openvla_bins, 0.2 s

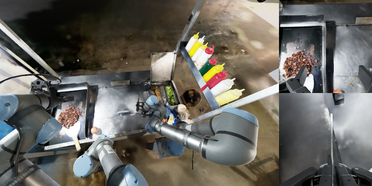R 21 198 949, -27 48 84, 6 -86 51, 4. L -451 36 580, -16 -2 99, 98 -9 15, 88. Camera 982, 8 -47 -88

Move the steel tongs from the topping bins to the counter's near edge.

108 163 111 130 106 89 0 128 128 128 128 128 128 255
